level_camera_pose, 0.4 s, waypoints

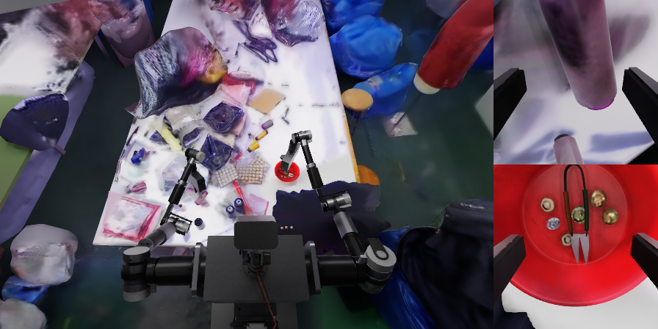R 221 1317 743, 0 100 1, 50 0 87, 60. L -308 1362 593, 2 93 -37, 62 -31 -72, 53. Camera 1415, -2 87 50, 100 2 0
R555829436500600501550500587060 L423840398502593463562469428053

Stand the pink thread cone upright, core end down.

L428839399492589456583481447052
